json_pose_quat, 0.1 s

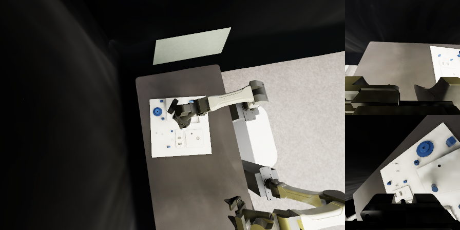R 465 -195 106, 55 20 -81, -46 -73 -50, 9. L 332 244 223, 74 -2 -67, -1 -100 2, 73. Camera 520 -124 1058, -2 -16 -99, -98 20 -1
{"right": {"position": [0.465, -0.195, 0.106], "rotation": [0.197, -0.898, 0.312, -0.240], "gripper": 0.009}, "left": {"position": [0.332, 0.244, 0.223], "rotation": [0.011, 0.914, 0.001, 0.406], "gripper": 0.073}}

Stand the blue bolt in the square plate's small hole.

{"right": {"position": [0.457, -0.186, 0.123], "rotation": [0.164, -0.907, 0.210, -0.327], "gripper": 0.000}, "left": {"rotation": [0.012, 0.914, 0.001, 0.405]}}
